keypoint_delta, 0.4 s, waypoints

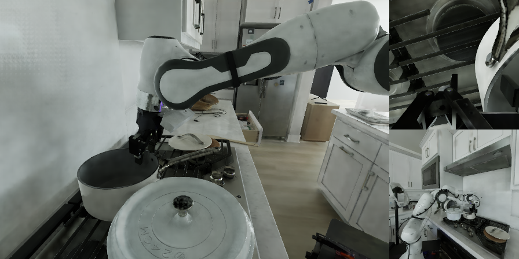R -144 298 531, -19 98 9, -38 1 -92, 53. Camera 425, 1 36 93, 100 -4 0

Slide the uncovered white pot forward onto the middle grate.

R503497498502501503498501495
